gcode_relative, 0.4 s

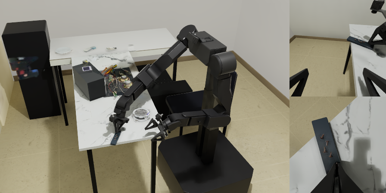R 607 84 23, 36 30 -88, 64 -77 0, 5. L 449 233 75, 94 0 -35, 1 -100 2, 99. Camera 905 1429 1213, -28 -78 -56, -94 34 0

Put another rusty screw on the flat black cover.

T1 G91 G1 X-0.6 Y1.2 Z-0.8 A0.0 B0.0 C0.0 S0.0
